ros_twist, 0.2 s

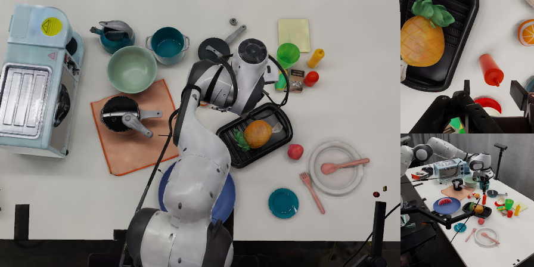R 703 -199 143, 2 -1 -100, 64 77 1, 59. Camera 302 -82 1384, 21 1 -98, 2 -100 0

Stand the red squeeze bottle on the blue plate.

twist: {linear: {x: 0.024, y: 0.009, z: -0.013}, angular: {x: 0.01, y: 0.03, z: 0.01}}
gripper: {position: 0.060}
